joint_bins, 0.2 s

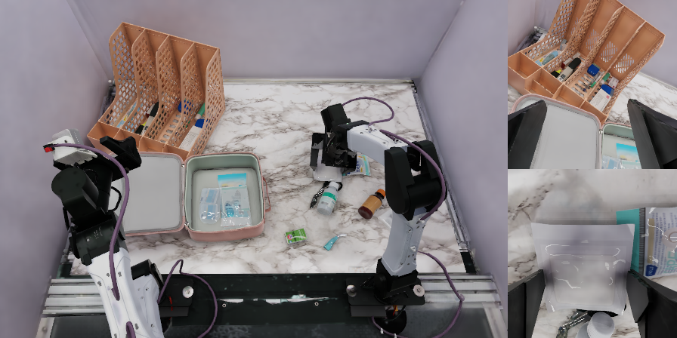R joints 16 114 75 -33 8 22, 384 -200 20, 32 -5 -95, -13 -99 1, 83. L joints 25 34 39 -8 19 -23, 267 361 310, 99 12 -6, 13 -91 40, 89. Camera -172 50 968, 50 -1 -87, -1 -100 1

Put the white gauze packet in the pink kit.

128 127 129 127 128 128 218 128 128 128 128 128 128 255
